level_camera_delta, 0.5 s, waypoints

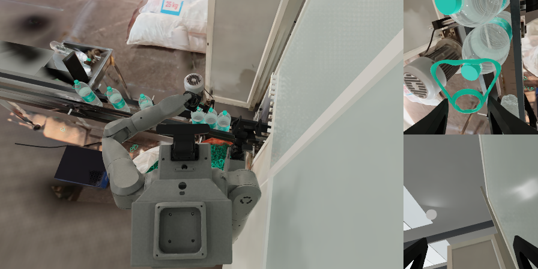R 222 783 485, 16 -94 30, 99 16 -4, 89. L -31 1083 783, 12 89 44, -46 44 -77, 40. Camera 1488, 1 89 47, 100 -1 0

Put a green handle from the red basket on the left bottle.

R499502501500500500500 L498501513503499500460
